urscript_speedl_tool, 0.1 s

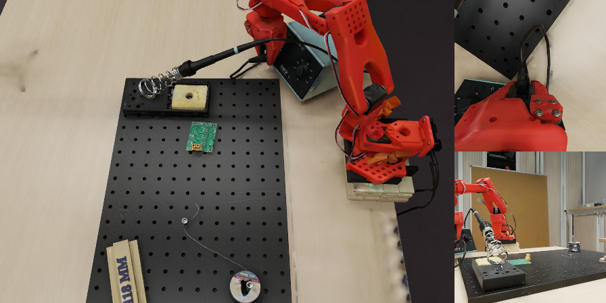R 58 529 468, 8 99 -10, -56 13 82, 15. Camera 573, -1 89 45, 100 2 0

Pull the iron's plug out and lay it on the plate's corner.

speedl(in_tool([-0.005, 0.005, 0.000, 0.02, -0.01, 0.09]), a=5)
rq_move(255)
